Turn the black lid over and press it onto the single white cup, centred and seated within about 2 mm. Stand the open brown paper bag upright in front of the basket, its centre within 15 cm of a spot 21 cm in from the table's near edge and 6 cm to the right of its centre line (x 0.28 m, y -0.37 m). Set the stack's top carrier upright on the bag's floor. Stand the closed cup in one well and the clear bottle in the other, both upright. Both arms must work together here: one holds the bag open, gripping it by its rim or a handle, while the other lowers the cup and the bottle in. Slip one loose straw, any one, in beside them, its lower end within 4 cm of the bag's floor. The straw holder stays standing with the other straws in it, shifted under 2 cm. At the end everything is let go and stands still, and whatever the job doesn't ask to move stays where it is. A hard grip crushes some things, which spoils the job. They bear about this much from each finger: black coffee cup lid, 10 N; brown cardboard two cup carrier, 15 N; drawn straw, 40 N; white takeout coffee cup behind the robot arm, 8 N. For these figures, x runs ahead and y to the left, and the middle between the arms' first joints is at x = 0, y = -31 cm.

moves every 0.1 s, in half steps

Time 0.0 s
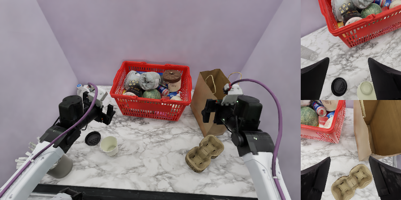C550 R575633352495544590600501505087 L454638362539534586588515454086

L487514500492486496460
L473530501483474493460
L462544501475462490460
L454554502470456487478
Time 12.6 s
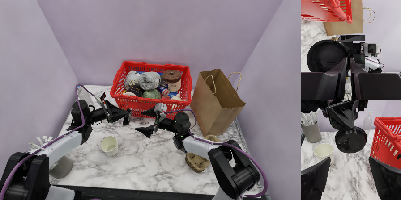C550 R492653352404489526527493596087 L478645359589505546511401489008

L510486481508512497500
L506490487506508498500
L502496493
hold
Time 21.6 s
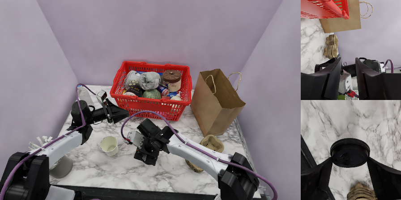C550 R504685321464593512523497597077 L479643357591502542509401486030

R528532448482502445500
R521536452484502448500
R514538455485502452500
R509548461488502460500
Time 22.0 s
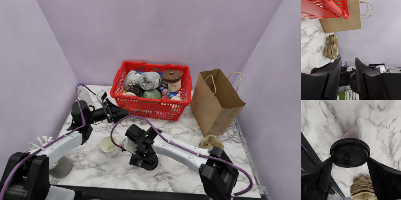C550 R503691317484599505521498598077 L479643357591502542509401486030

R508550468490500465500
R505548473492500473500
R508528480495500480500
R511522483497500486500
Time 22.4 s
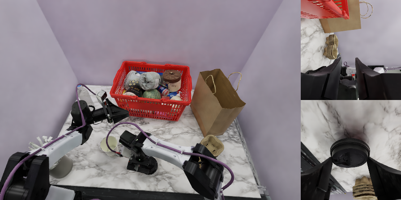C550 R502699314495600502521499598077 L479643357591502542509401486030

R512516485497500491500
R514520486497500491500
R515522484497500491500
R517526481496500489500
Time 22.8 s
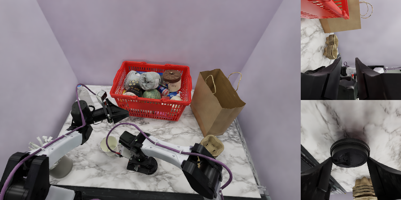C550 R502700314495600502521499598077 L479643357591502542509401486030

R520528480494500489500
R525530476493500487500
R527532475493500486500
R525528476493500487500
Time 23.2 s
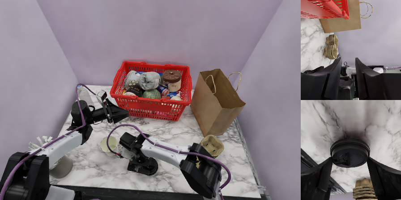C550 R503703314497600502521499598077 L479643357591502542509401486030

R522522479494500489500
R520518480494500489500
R519514481494500489500
R519512481494500489500
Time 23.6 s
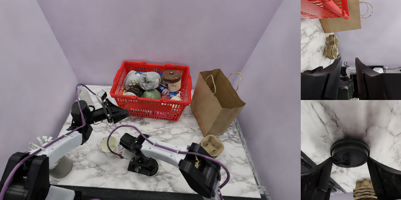C550 R503704314497600501521499598077 L479643357591502542509401486030

R519510481495500491500
R519508481497500491500
R517508481497500491500
R515508484497500492500
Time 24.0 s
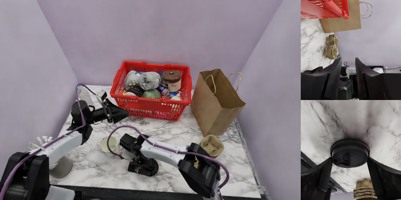C550 R504704313498600501521499598077 L479643357591502542509401486030

R514506486495500493500
R513504489496500495500
R510502492
R510502492
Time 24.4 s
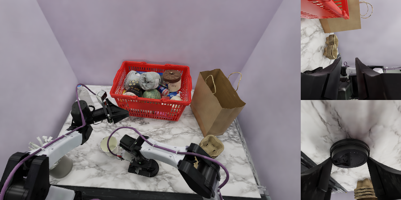C550 R504705313499600501521499598077 L479643357591502542509401486030

R510502492497500497510
R511502494497500497510
R507500495497500497507
R496496501
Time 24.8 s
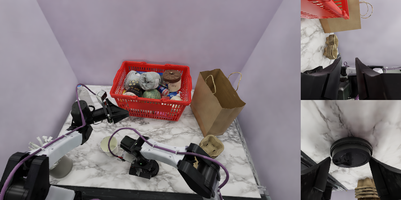C550 R506706311502600499521500598086 L479643357591502542509401486030

R495496504
R493496505
R491496505
R491496505
R491496505
R491496505
R492496507
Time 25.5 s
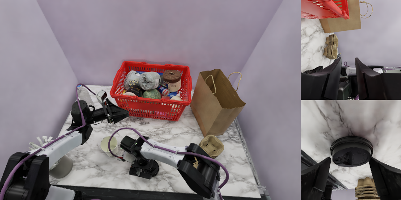C550 R506705311502600499521500598086 L479643357591502542509401486030

R494496506
R495498504
hold
hold
hold
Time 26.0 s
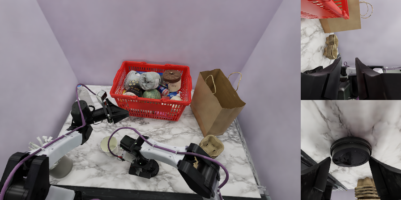C550 R505705312502600500521500598086 L479643357591502542509401486030

R508472499501500496500 L500500500500500500540
R518444496499500492500 L500500500500500500540
R518446496499500492500 L500500500500500500540
R526432501505502496500 L498518501498500507519
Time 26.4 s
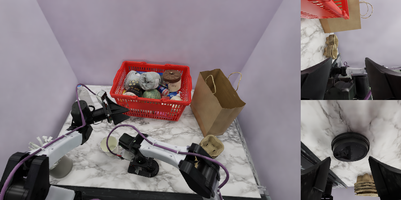C550 R505701312503600499521501598086 L479643357591503542509401486078

R532418508513502500500 L498536501496498512513
R533410514518504504500 L496542501495498515500
R536394523525504510500 L505542490499500522500
R544392527528506513500 L512540479503504527500
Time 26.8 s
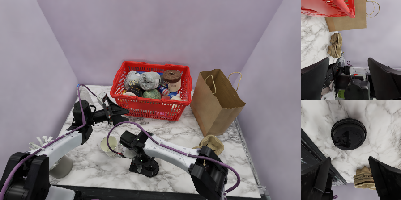C550 R508693312502600503521497598086 L479648357590508542514402488086

R551400529529508511500 L518536472508506529500
R562406531529510511500 L523526464513510531500
R571416526529510509500 L523520464516510533500
R574426523528510507500 L521518465516510533500
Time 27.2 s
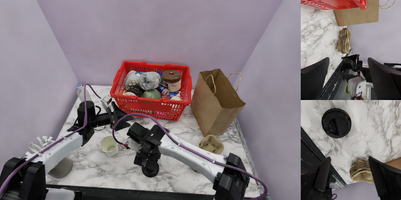C550 R513677317492598518528485595086 L483653351590521538529405484086

R578428523528510507500 L520520465516510533500
R576428524528510507500 L518524466514512533500
R573432525528510507500 L516522469514510533500
R575432524529510509500 L515522469514512533500
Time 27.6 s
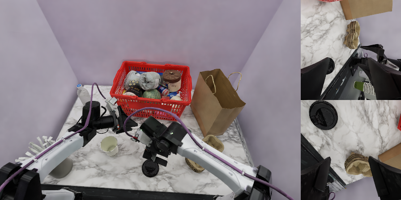C550 R521667320488595529534477591086 L486657347589531535540411478086

R575432524529510509500 L514520467515512535500
R572436523529510509500 L513518470516512533500
R571434526529510511500 L512518468516514533500
R569436526530510513500 L510518469516514533500
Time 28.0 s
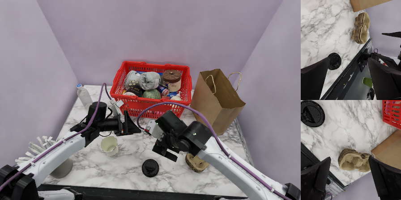C550 R530656323483590541541469586086 L489660342585542531551419470086

R565440528528510513500 L509514471513514531500
R562438531529512515500 L509514471515514531500
R556434533530510519500 L509514471516514533500
R548436534530510519500 L507516472513514531500
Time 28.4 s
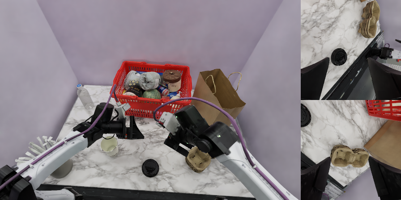C550 R541647327481584552550463578086 L491663337580553527559429462086

R547428536531508523500 L508514474513514531500
R546422539535508526500 L506514476513516531500
R544420540533508528500 L505518477513516531500
R543412542536510530500 L506522476511516532500
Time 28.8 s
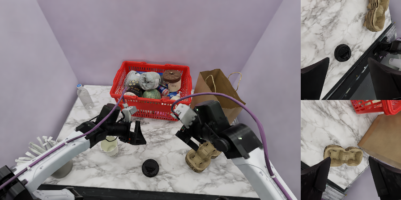C550 R552639331479576562561460569086 L494664332574563524565442451086

R543406542539510531500 L506528476510516533500
R540410541536508530500 L505530479508516533500
R544412541536510530500 L505530479508516533500
R545412543534510530500 L505528479510516533500
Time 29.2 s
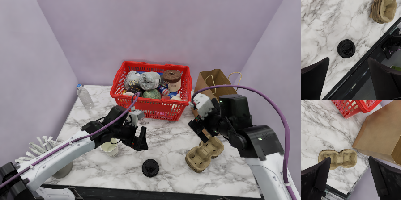C550 R562630336478566571573463557086 L496667328567571521568454442086

R544416541533510528500 L506526481509516531500
R548416545533510528500 L506524481509518531500
R549422548530510530500 L505524483510518533500
R550428550527510529500 L505524483509518531500
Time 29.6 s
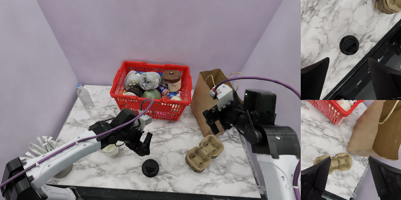C550 R572622341479557580583468545086 L498669325559579519567466434086

R551436554525512529500 L504526482509518531500
R553440553523512530500 L503526480509518531500
R557438552523512528500 L504526482511518530500
R562440554522512526500 L507524483510520528500
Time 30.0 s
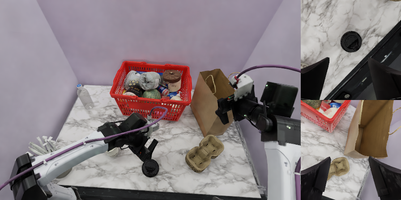C550 R583617347481550584591478535086 L500672321550585518564478426086

R562444556521512522500 L508524487510518528500
R565450558520512520500 L509524488510518528500
R546456545518508515500 L504520492508514523500
R548460546519508512500 L505524490507514521500
